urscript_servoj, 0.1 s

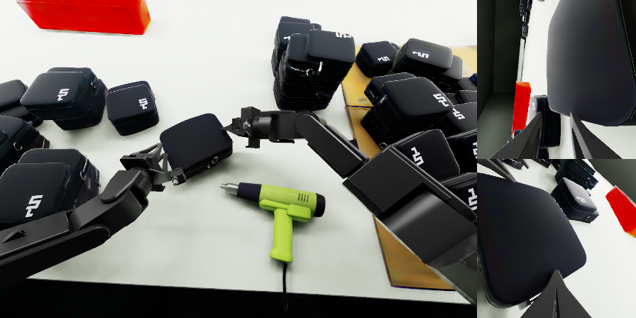R joints -33 14 44 -72 15 42 -9, 580 62 79, 26 89 -38, 85 -2 53, 0. L joints 14 -53 -65 105 -28 20 -36, 501 225 86, 93 -19 -32, -35 -18 -92, 30. Torso joints 74. Base. Camera 218 26 546, 50 0 -87, 1 -100 0
servoj([-0.5748, 0.2383, 0.7763, -1.2650, 0.2675, 0.7386, -0.1593]) # right
rq_move(255) # right
servoj([0.2492, -0.9214, -1.1341, 1.8332, -0.4917, 0.3419, -0.6260]) # left
rq_move(178) # left
set_torso([0.074])
set_base([0.000, 0.000, 0.0000])

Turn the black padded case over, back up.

servoj([-0.5556, 0.2422, 0.7991, -1.2609, 0.3092, 0.6887, -0.2070]) # right
servoj([0.2182, -0.8711, -1.1506, 1.7538, -0.5828, 0.3999, -0.6251]) # left
set_base([0.000, 0.000, 0.0002])
